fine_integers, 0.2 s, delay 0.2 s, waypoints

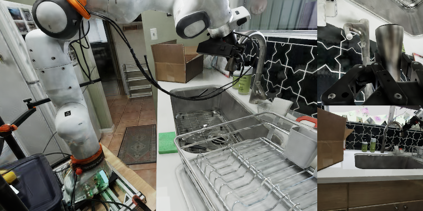R 606 -346 528, 65 -3 -76, 12 99 7, 35. Camera -113 -626 683, 60 67 -44, 70 -70 -11
60592,-34642,52848,1768,24235,262,3519

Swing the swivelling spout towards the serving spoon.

60028,-36339,52848,768,24431,629,23
